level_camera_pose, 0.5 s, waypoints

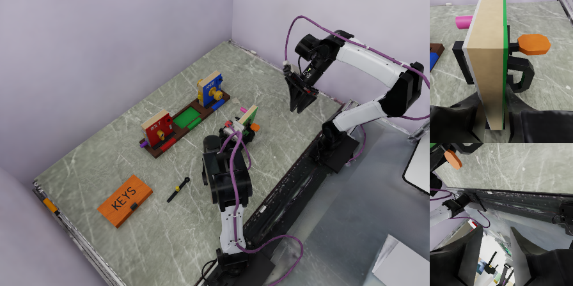R 285 734 621, -51 80 -33, 75 60 28, 38. L 96 839 582, 60 6 80, 80 7 -60, 20. Camera 939, 0 84 54, 100 0 0
R571684405449580467575560528038 L524710396560506580580507440020

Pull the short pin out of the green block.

R568689409427552455559581498037 L524710396560506580580507440000
